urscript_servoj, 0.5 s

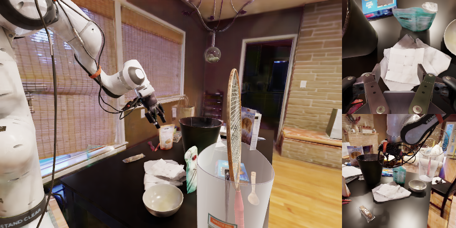R joints -7 -5 15 -131 -32 139 104, 572 30 300, 33 -30 -90, -91 -35 -22, 66. Camera -6 -596 531, 71 68 -20, 70 -72 2
servoj([-0.1221, -0.0895, 0.2687, -2.2893, -0.5521, 2.4280, 1.8077])
rq_move(65)

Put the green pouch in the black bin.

servoj([-0.0831, 0.0187, 0.3253, -2.3179, -0.7934, 2.5294, 1.9281])
